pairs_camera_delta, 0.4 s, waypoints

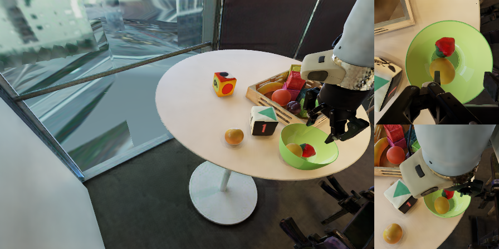R 348 18 473, 19 65 74, 30 68 -67, 60. Camera 499, 0 -70 -72

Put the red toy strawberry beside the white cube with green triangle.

position x=+11 y=+5 z=+29 rotation rx=+0.4 ry=-3.4 rz=-5.7 grip=-5
